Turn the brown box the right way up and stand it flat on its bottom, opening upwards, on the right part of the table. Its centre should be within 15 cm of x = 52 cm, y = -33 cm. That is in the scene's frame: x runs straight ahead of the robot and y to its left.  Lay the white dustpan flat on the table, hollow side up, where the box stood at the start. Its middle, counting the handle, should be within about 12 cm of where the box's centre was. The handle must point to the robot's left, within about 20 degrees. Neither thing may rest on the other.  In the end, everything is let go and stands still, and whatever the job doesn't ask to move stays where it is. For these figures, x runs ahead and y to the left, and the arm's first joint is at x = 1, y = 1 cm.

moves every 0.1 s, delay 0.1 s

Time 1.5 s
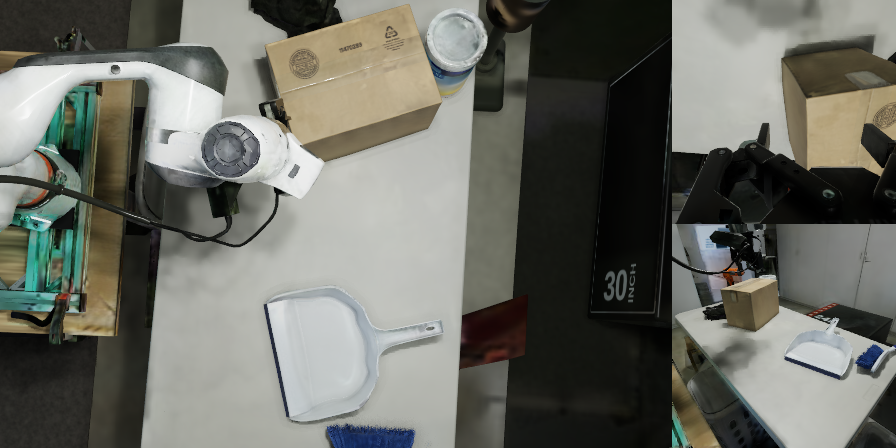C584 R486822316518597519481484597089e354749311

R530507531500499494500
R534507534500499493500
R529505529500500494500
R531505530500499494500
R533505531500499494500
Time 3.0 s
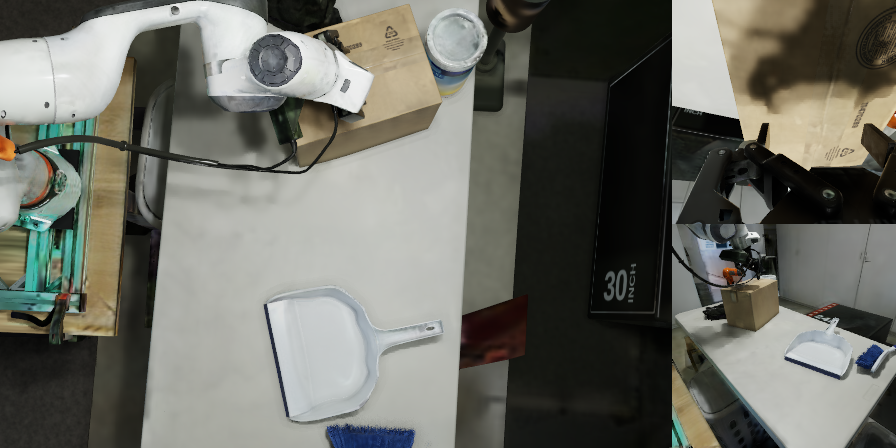C584 R512833346533592518471491595089e374752317

R510512504
R507510503
R504508502
R503506501
R502507500
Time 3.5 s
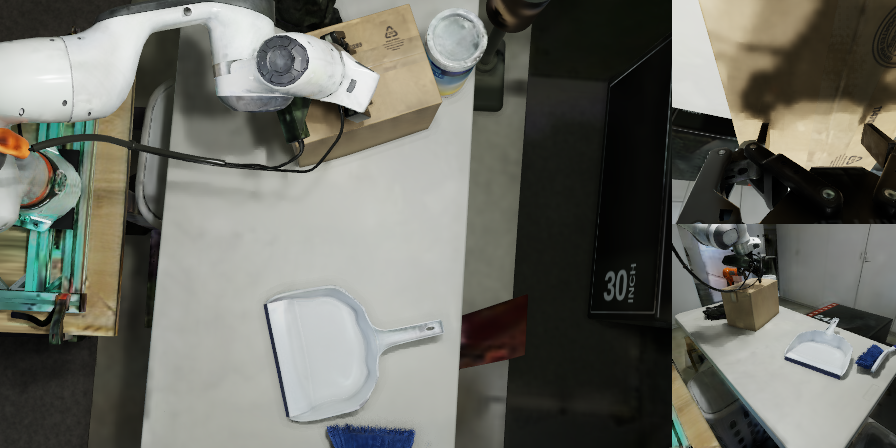C584 R515837347534592518471492595089e377753317

R501508500
R501509500
R501510500
R501507501
R500506501
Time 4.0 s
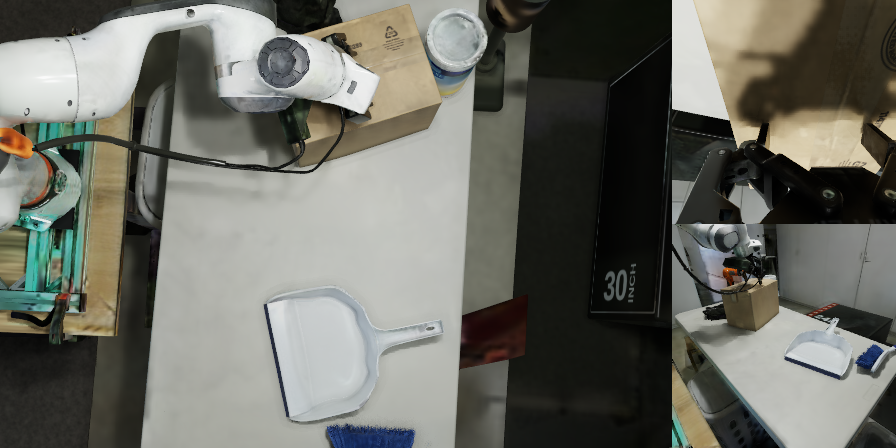C584 R515840347535592518471492595089e378754317

R500506501
R500506501
R500506501
R500506501
R499506500
R499506500
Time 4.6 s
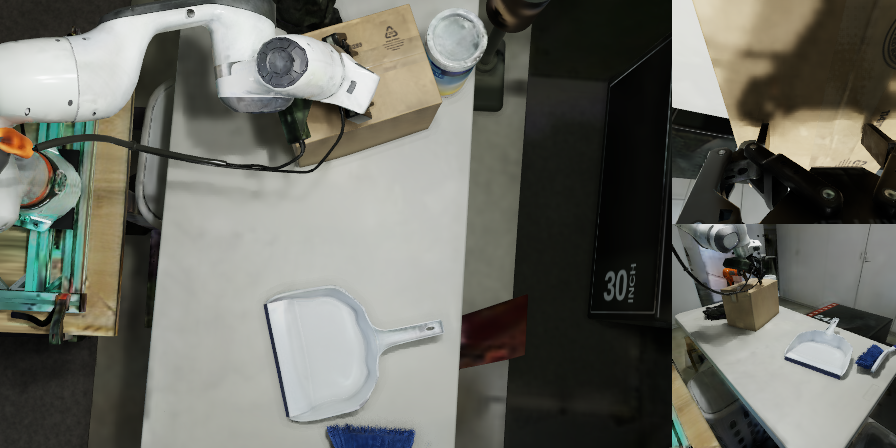C584 R516840347536592518471492596089e378754318

R498506500
R498506500
R498506500
R498506500
R498505500
R498508498
R499510496501499501500
R502506486507499503500
R505503476512500505500
R510501463518500507500
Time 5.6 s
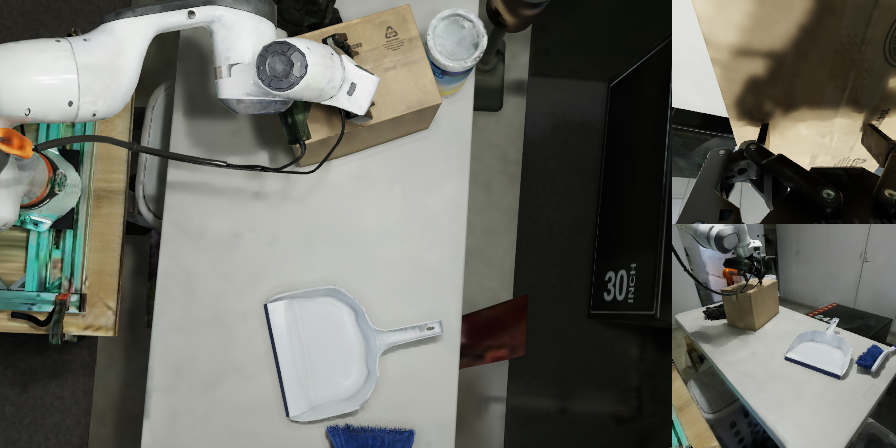C584 R516839347536591521471489595089e379754317

R512501454522499510500
R509503463518498509500
R510506464519498510500
R510506467521497510500
R507506478518497509500
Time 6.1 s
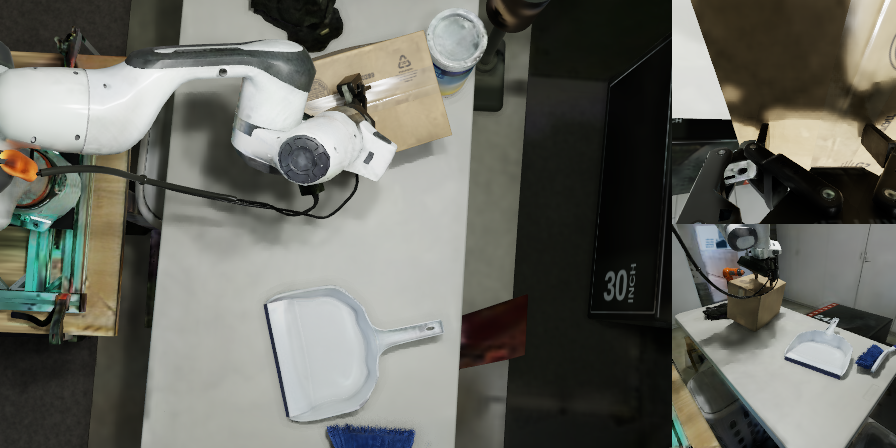C584 R520837332533586538474469591089e383755313

R508508473519497510500
R510509471521496510500
R508508477519496509500
R509511472520496508500
R511512471520496508500
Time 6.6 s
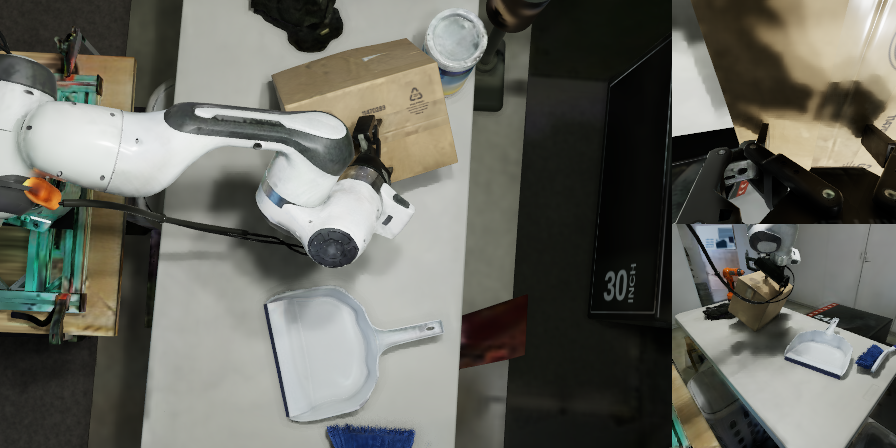C584 R524839318526577559478446581089e393761307

R510510476518496507500
R512511472515496506500
R514510468512496504500
R515508470509496502500
R517507466506496500500
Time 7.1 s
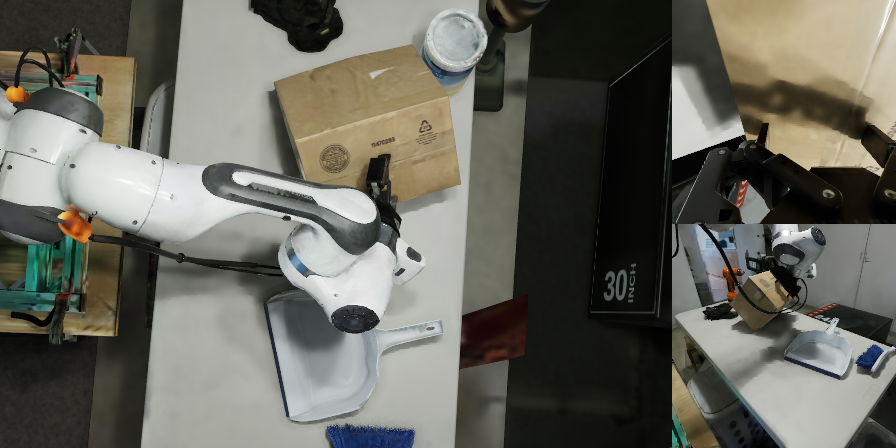C584 R527844306520566572483430569089e404769298

R518506463503496499500
R518505464501496498500
R519507463499496498500
R518509462498496498500
R516509465497496498500
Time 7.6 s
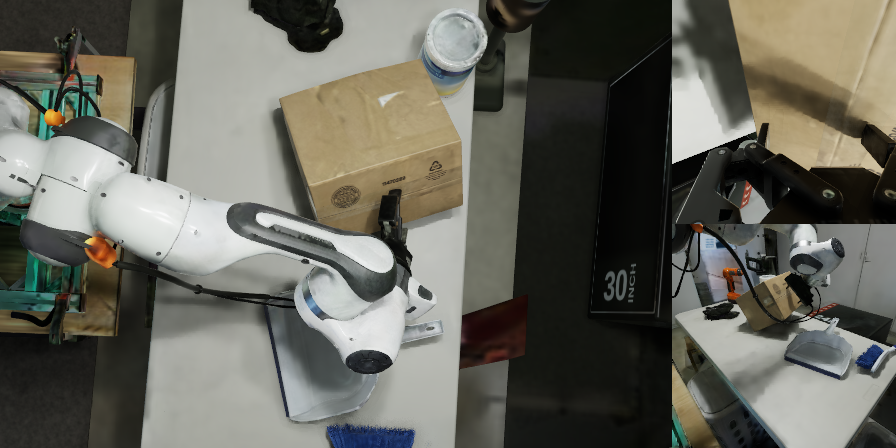C584 R532851292520565573483429568089e412779291

R514512464493496497500
R513514462490495496500
R511509470490495497500
R509478479485496495500
R508449486480497493500
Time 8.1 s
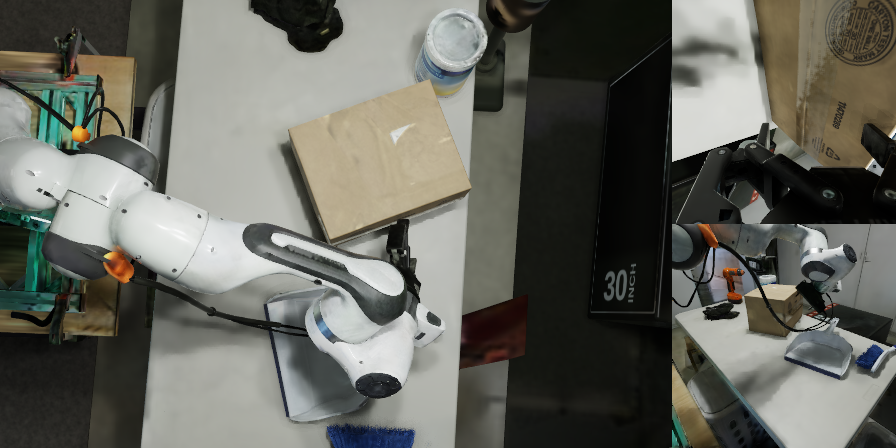C584 R536858279521570568480435573089e416786287

R506424490476498492500
R502409494473498491500
R498428497480499494500
R495454498488500497500
R493481496495501500500
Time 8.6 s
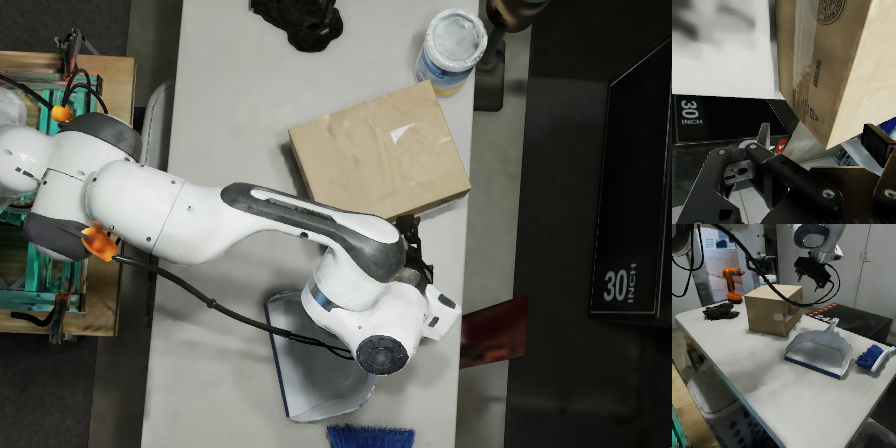C584 R540838277526583550473457586089e413779293

R494497493
R494501494
R496497496
R497495498
R498494500
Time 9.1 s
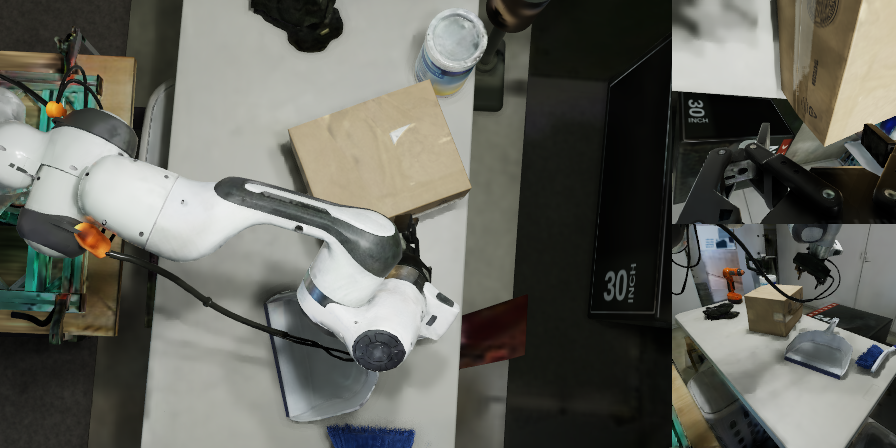C584 R539835276526585546473460588089e411777294

R498494501
R498495502
R498497501
R498499501
hold
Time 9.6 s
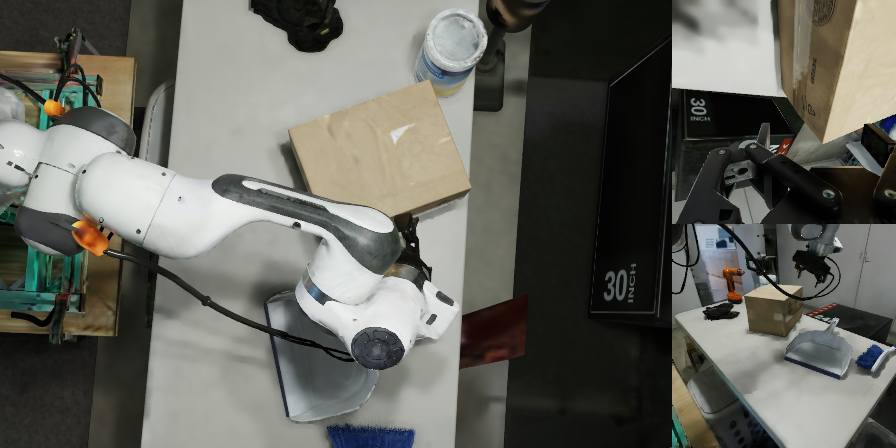C584 R538833276527585545473461588089e411776295

hold
hold
hold
hold
hold
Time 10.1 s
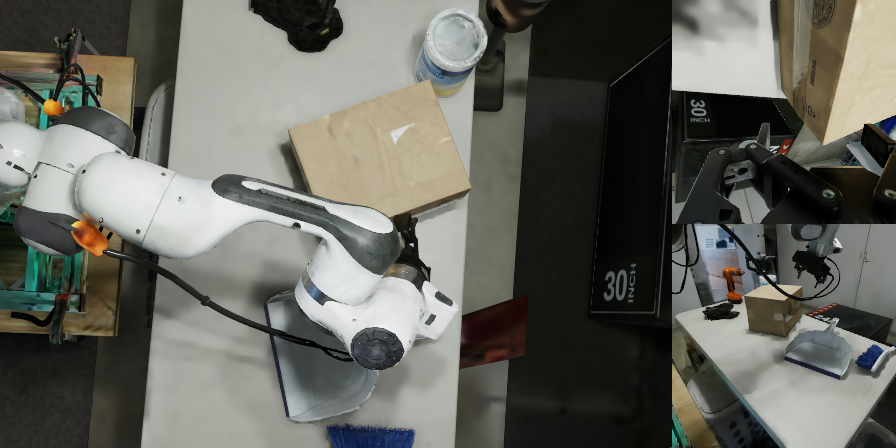C584 R538834276527585546474461588089e410776295

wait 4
R496499512492501499461
R491497524485502498461
R486495536478503497463
R481492545476503496474
R477492546475503496483
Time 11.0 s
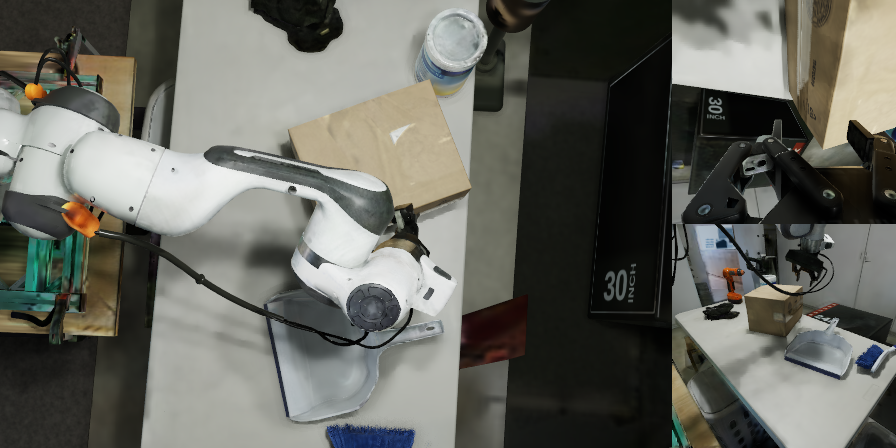C584 R538834279528590534474472593067e407771300

R474494542476503496493
R473496538476503496500
R475497536476503496500
R477497535476503496500
R479496536476504495500
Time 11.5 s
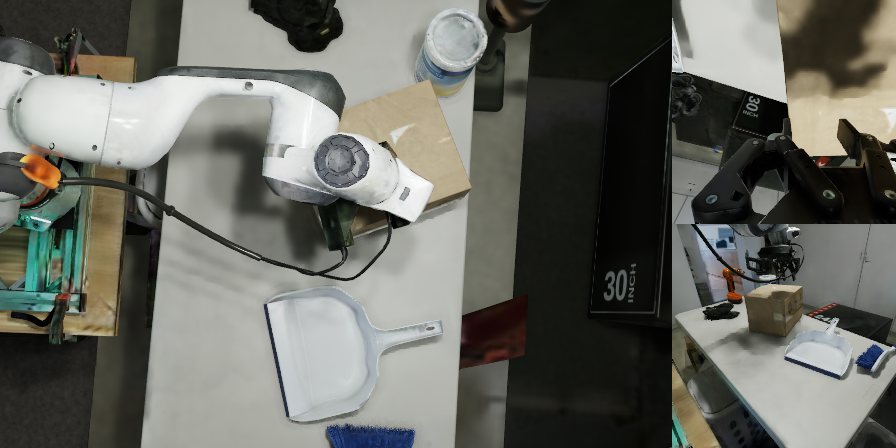C584 R531831298532595498477510597050e391759314

R482495536476504495500
R483494536476503495500
R485492536476503495500
R486492535476504495500
R485491534475505496500
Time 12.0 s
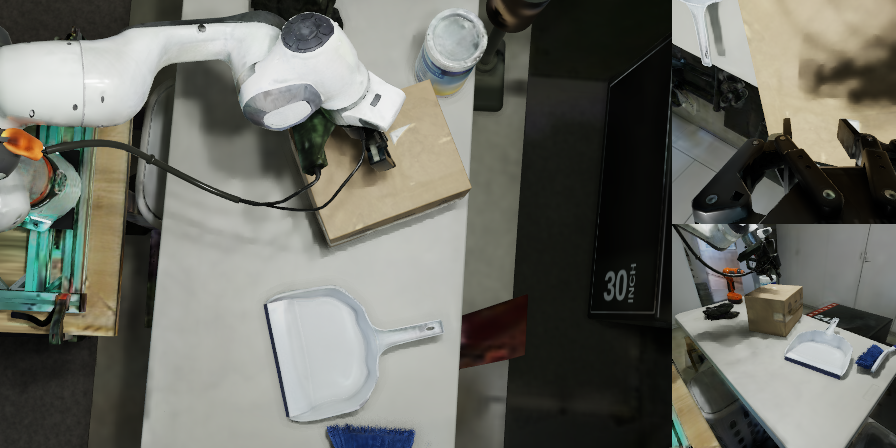C584 R525830312536588469481539590050e383755319

R485490535475505496500
R486490535475505496500
R488490535474505496500
R491493534474505496500
R494495535473505496500
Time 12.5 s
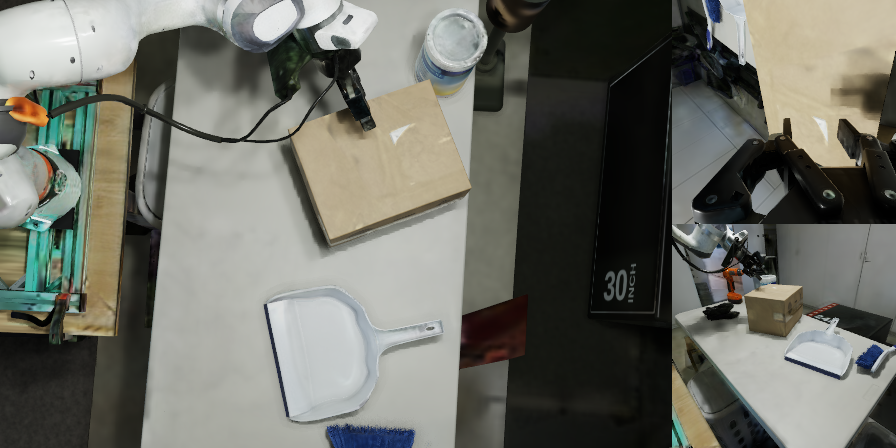C584 R516827328538570439486569571050e382756326

R497499534473506495500
R500501535473506495500
R502507534473506495500
R503511533473506495500
R504518530473506495500
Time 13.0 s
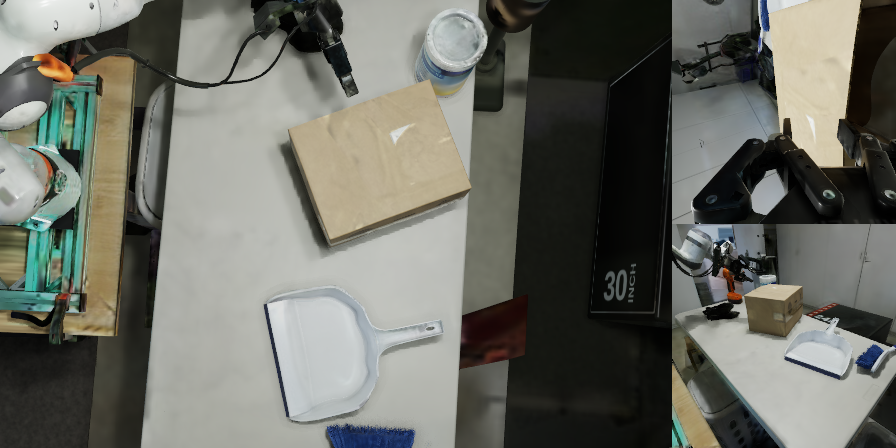C584 R510828340537544418491589544050e386761338

R504524528473506495500
R505530524473506494500
R506534520473506494500
R513530501477505495500
R519524484482504496500
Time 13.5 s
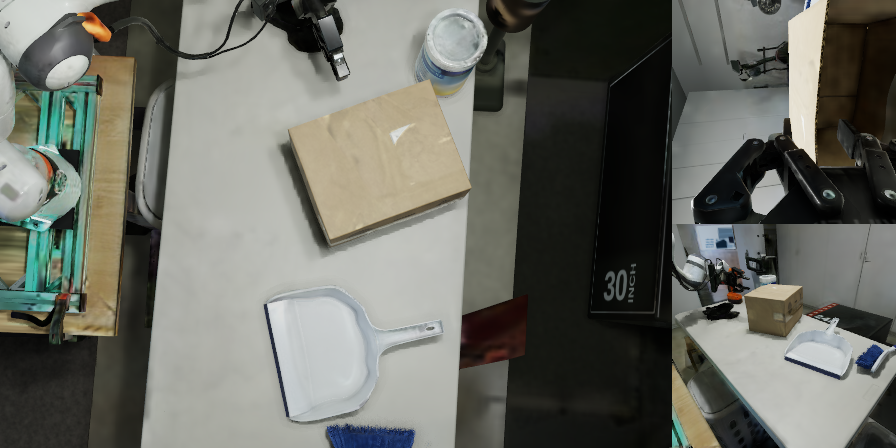C584 R507839348536513407496599513050e394773352

R520514478489504496500
R520505472494504497500
R519500473498503498500
R518499475
R516502480
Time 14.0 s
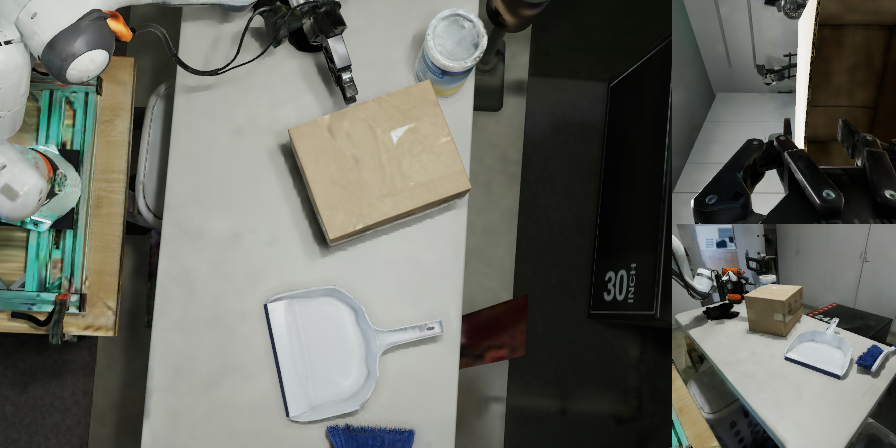C584 R512843338533500405499600499050e400780356

R514504483
R512504486
R511504488
R510504489
R509504489
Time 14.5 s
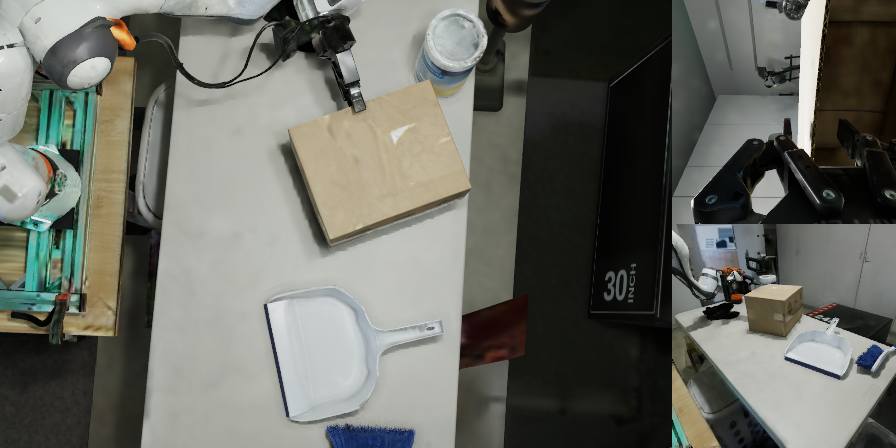C584 R515843332532499405499600499050e401780354

R508504490
R508503490
R508503490
R507503493
R506502495
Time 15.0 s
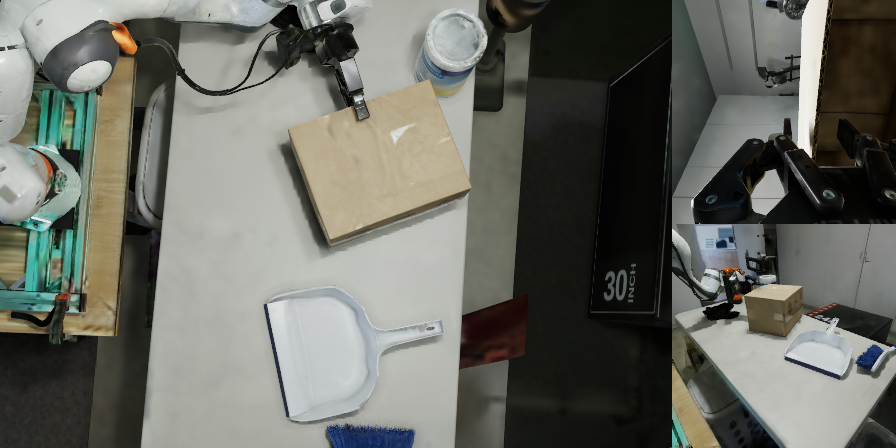C584 R516843329532499405499600499050e402780353

R505502497
R505502498
R504502499
R504502499
R504502499
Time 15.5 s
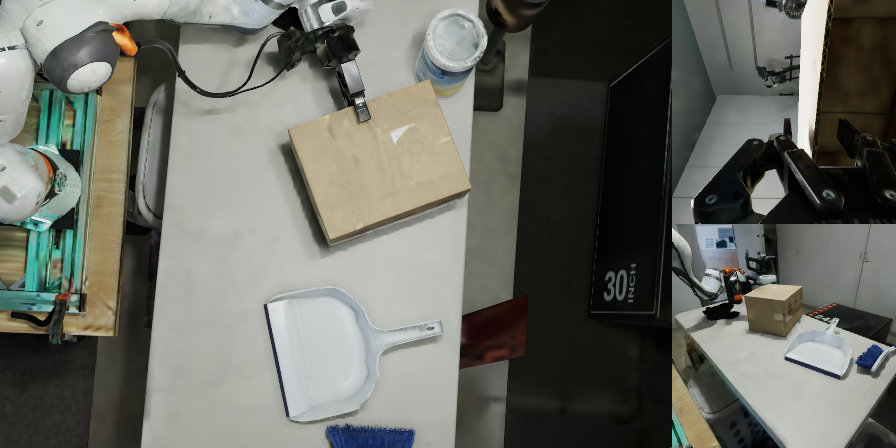C584 R517844328532499405499600499050e402780353

R503501499
hold
hold
hold
R499501502
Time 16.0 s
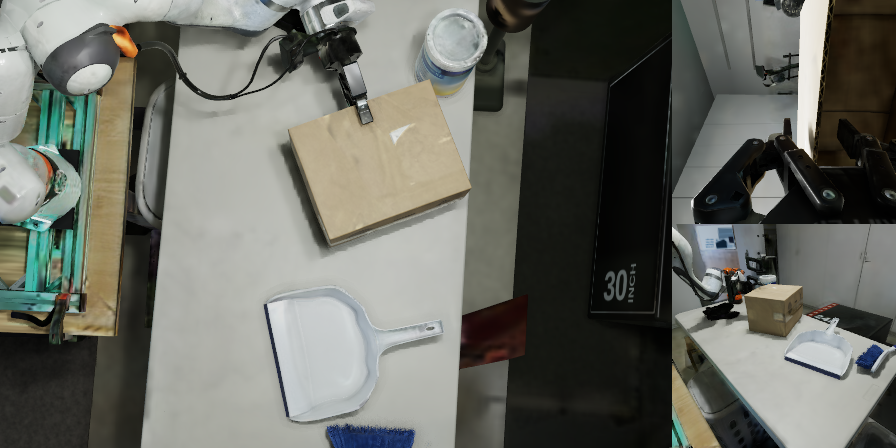C584 R518844328532500405499600500050e402780352

hold
hold
hold
hold
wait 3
R500500500499500499460
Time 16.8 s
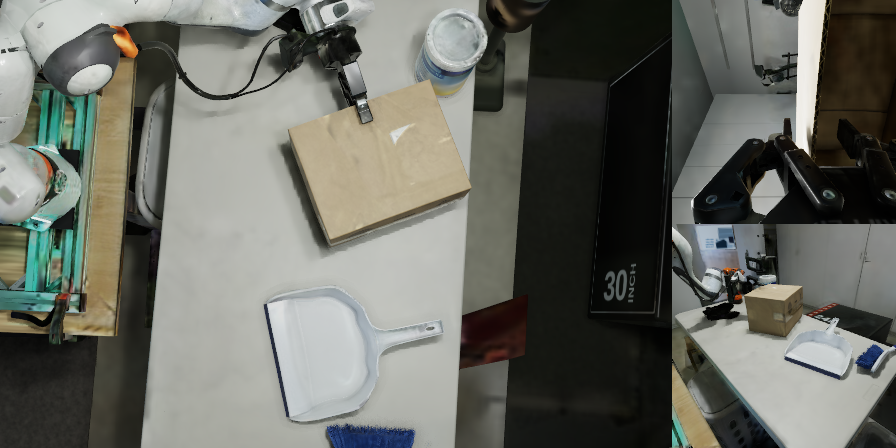C584 R517844328533501405499600500050e402780352

R500500500499500499460
R499500500499500500460
R499500500499501500462
R499500500499501500472
R499500500499501500482
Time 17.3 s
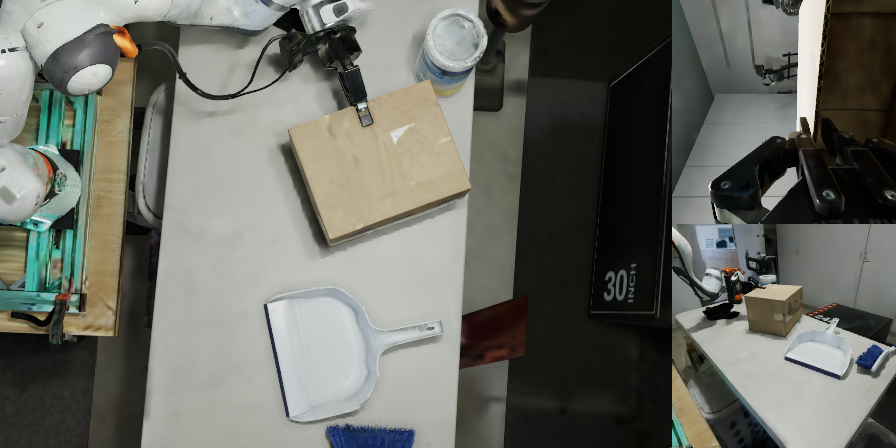C584 R518844328533500406500600500014e402780352

R499500500499501500491
hold
hold
hold
hold
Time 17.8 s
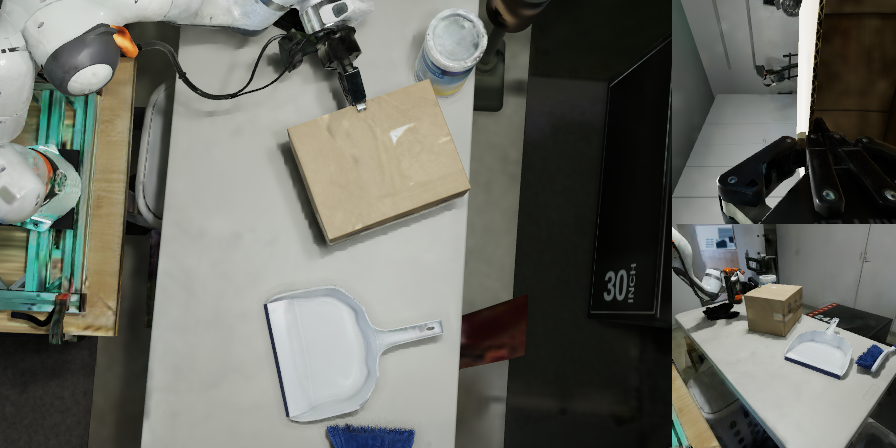C584 R517844328533500405500600500005e402780352

hold
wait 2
R502481498506500502496
R503463496512500504496
R503446493517500506496
R503437491522499508496
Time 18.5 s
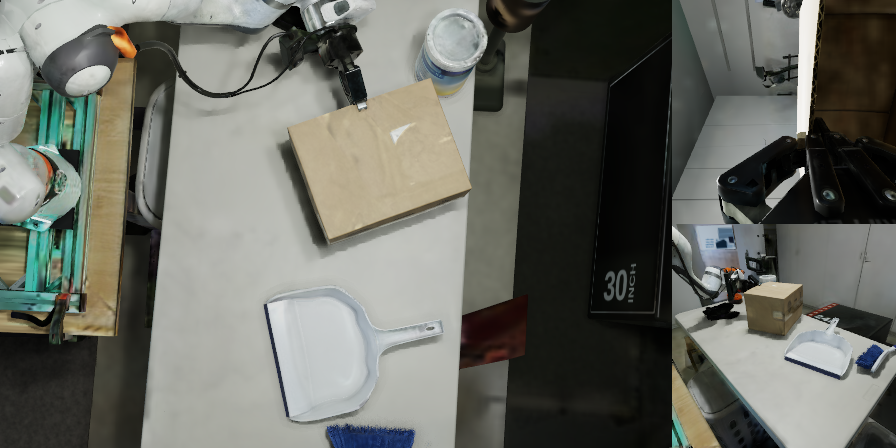C584 R517842328532501405500600501005e402779352

R502453493518498507496
R500474496513498505496
R499495500508497504496
R499508503504497504496
R500511503503497503496
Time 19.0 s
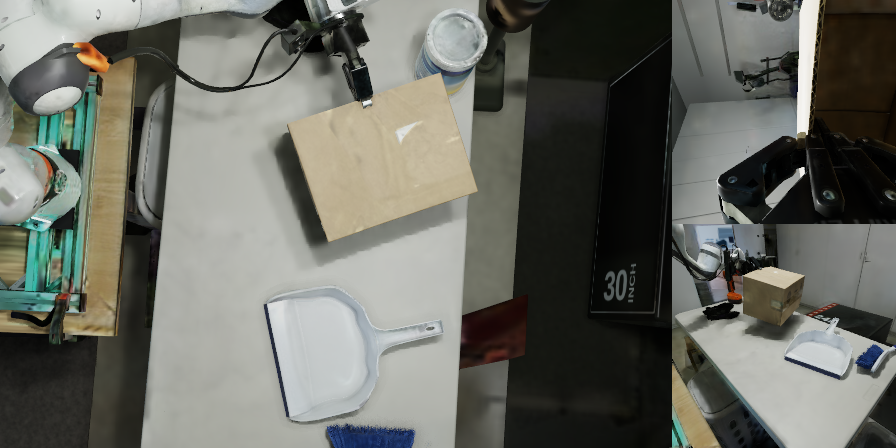C584 R518823325530517406496598517005e396768343

R500509502503498503496
R501505500503498502496
hold
hold
R498498499
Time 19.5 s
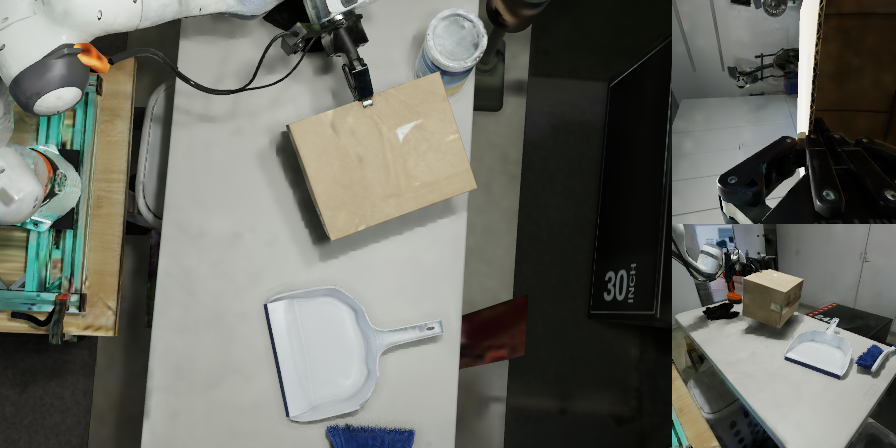C584 R519826326531520407493598519004e396768343

R498498500
R498499500
hold
hold
hold
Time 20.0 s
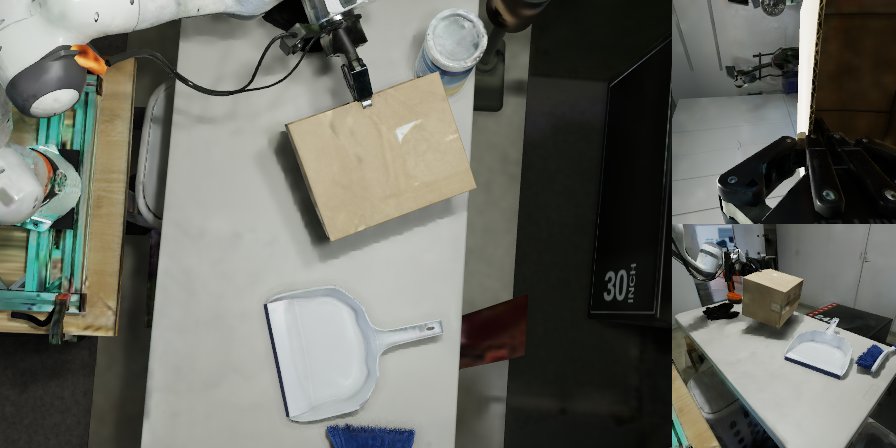C584 R518826325532521408493598520004e395767342

hold
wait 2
R493495489504497502496
R485491477509494505496
R480488470512492506496
R474484462514491507496
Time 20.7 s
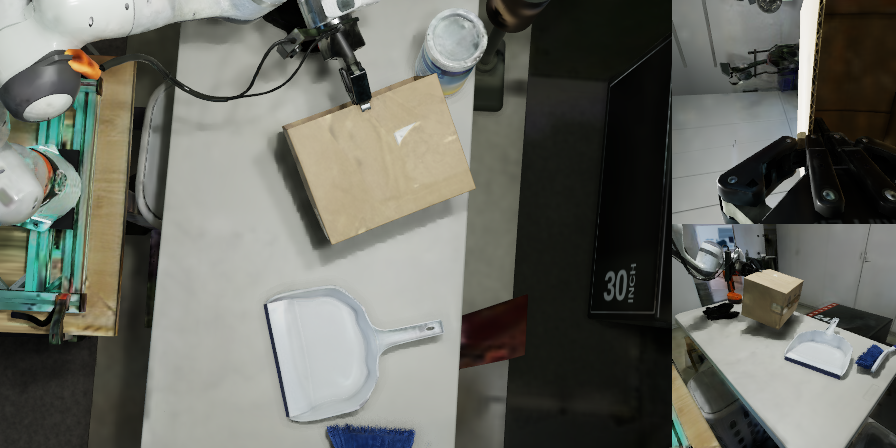C584 R518826324533524409491597522004e394766340

R469483460516489508496
R469487464515490508496
R468490463515489509496
R468492462515488509496
R473494466513489508496
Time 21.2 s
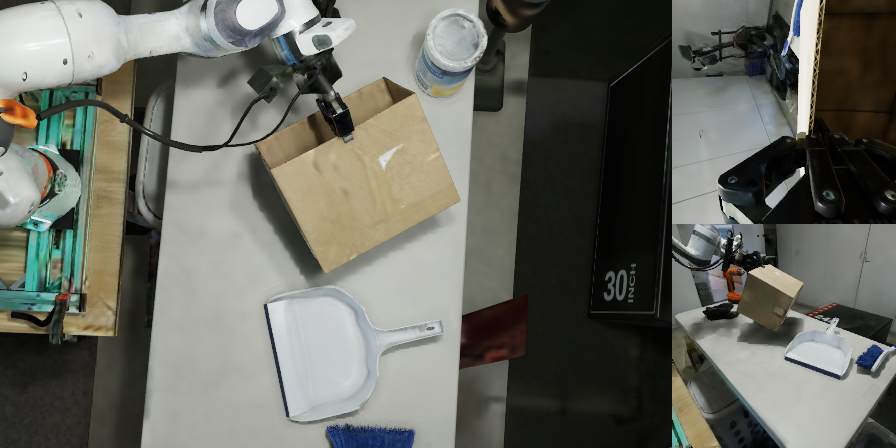C584 R509819310541544420478590539004e376753322

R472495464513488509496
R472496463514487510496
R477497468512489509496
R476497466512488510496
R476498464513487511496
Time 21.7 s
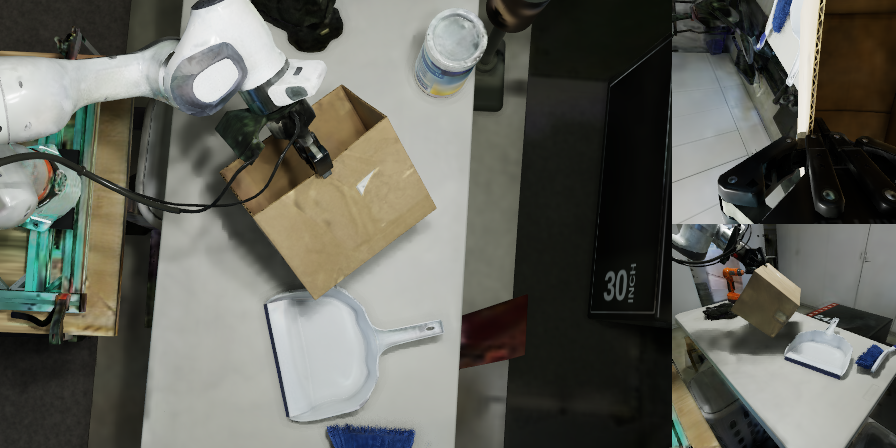C584 R501818298545560434464580548004e360750308

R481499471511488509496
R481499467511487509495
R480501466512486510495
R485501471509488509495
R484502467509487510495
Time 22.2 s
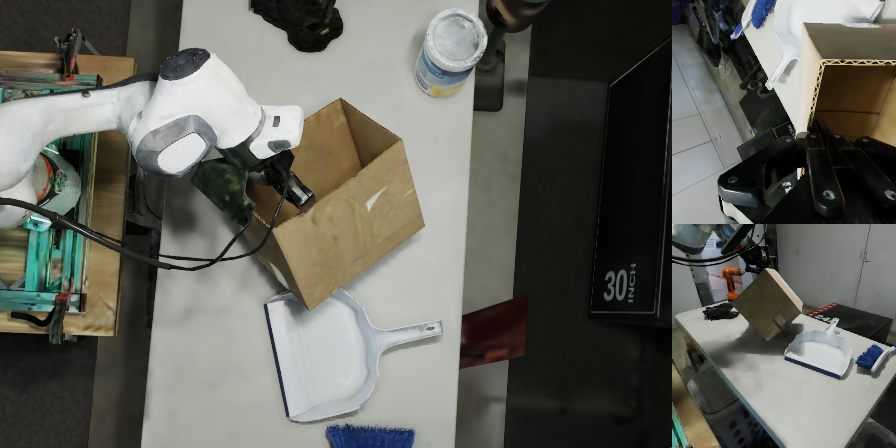C584 R492817285545575452445566551005e346751297

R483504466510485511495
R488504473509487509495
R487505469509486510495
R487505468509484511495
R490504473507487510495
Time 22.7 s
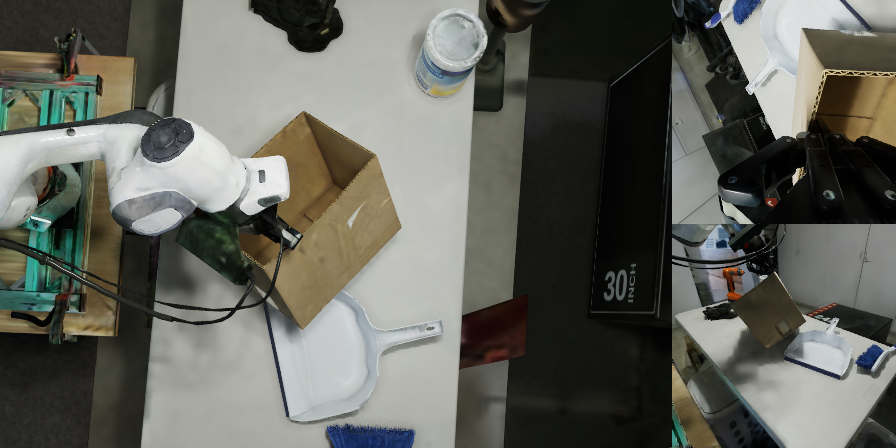C584 R486819272542585468429552547005e339754289

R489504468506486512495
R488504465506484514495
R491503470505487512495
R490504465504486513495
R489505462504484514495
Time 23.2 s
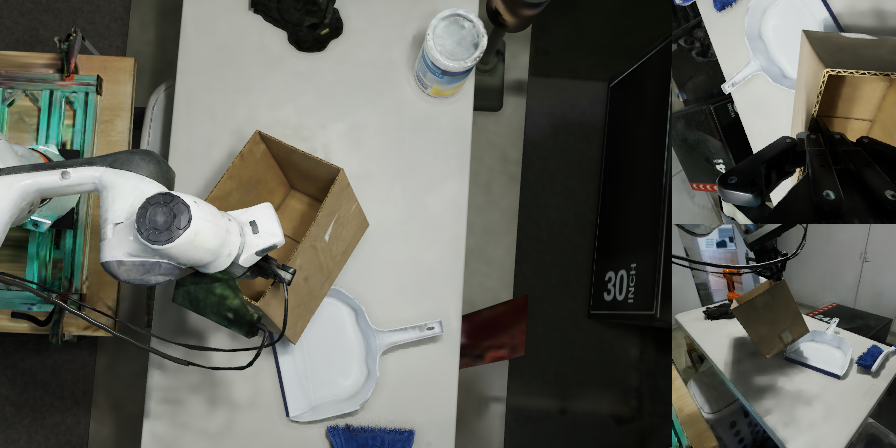C584 R480822261535592483416539537005e337757281

R491504467503486512495
R491505463503486512495
R491506461503485513495
R492505463502486512495
R492505459501485512495
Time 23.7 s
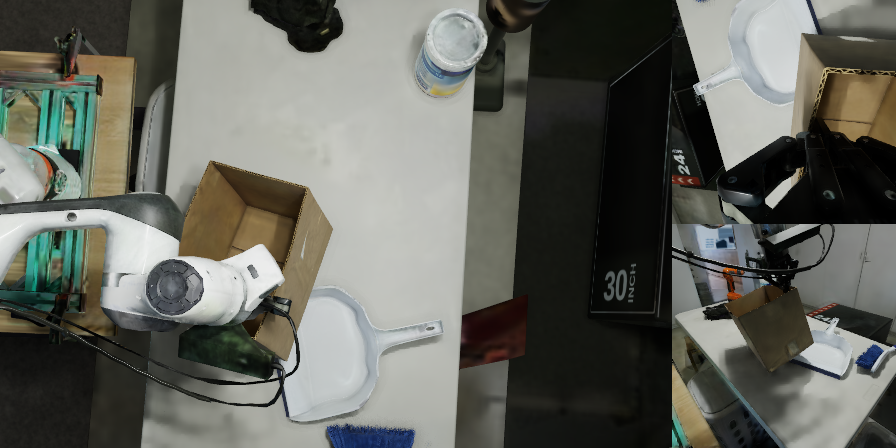C584 R475826251526596493406527522005e339759276

R492506457500484511495
R493505458500485511495
R493506456499485510495
R493507453498484510495
R493506453498485510495
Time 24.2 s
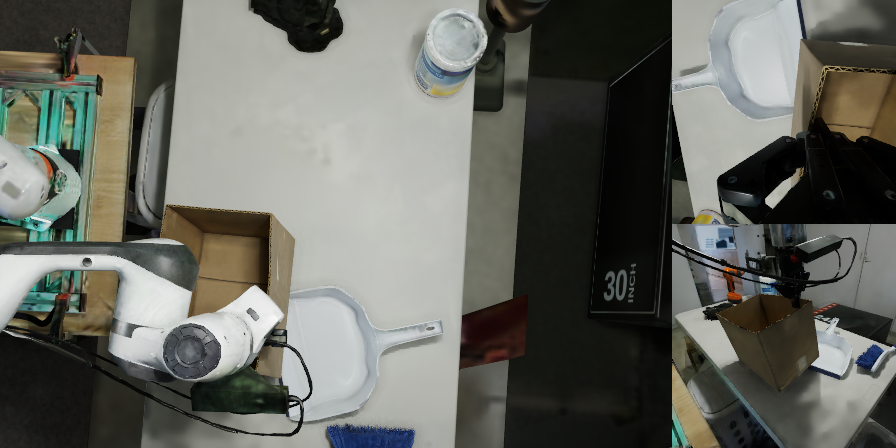C584 R470833236515599501401515501005e345762270

R493510453497485510495
R494512456497487509495
R495512459496488507495
R497505467496492505495
R499505475496495504495
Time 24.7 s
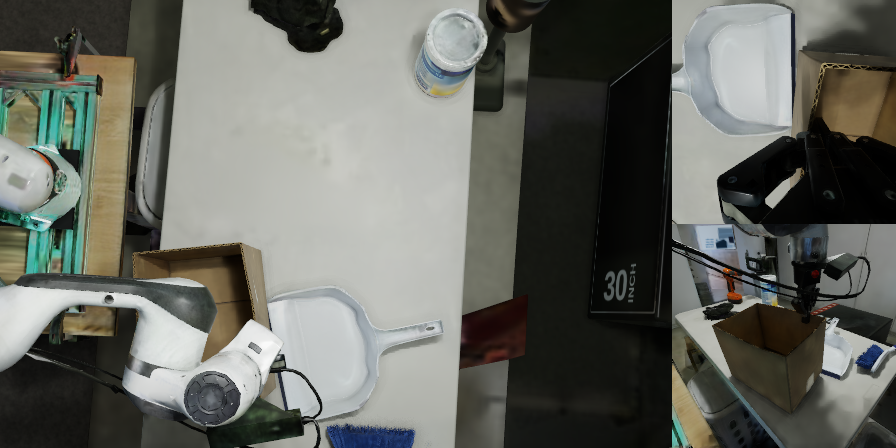C584 R467842225506600504402507483005e351765265

R501505480496498503495
R500508481496499503495
R499510480496500502495
R498511478496500502495
R497512478496501502495
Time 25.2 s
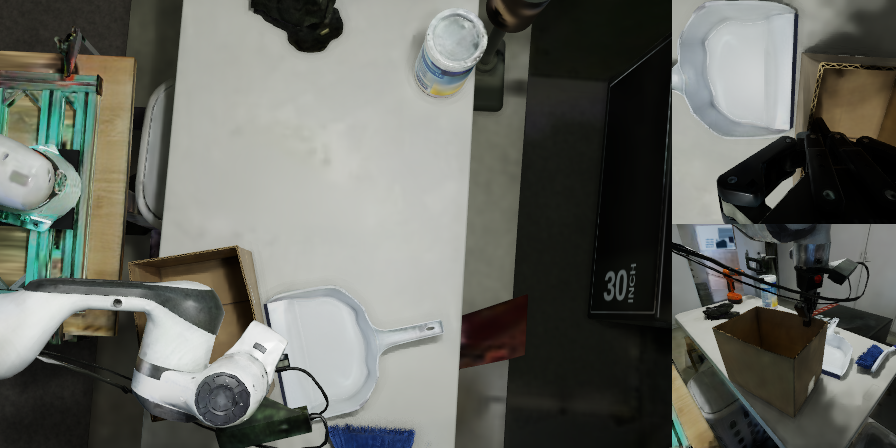C584 R468844225504600504402505479005e353766263

R497512478496501501495
R497515478496501501495
R497518478496501501495
R497519478496501501495
R497519478496501501495
R497519478496501501495
R497519478496501501495
R497519478496501501495
R497519478496501501495
R497519478496501501495
R497519478496501501495
R497519478496501501495
R497519478496501501495
R497519478496501501495
R497519478496501501495
R497519478496501501495
R497519478496501501495
R500500500500500500495
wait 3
R501494492
R502487485
R504487471
R506487457
R507488458
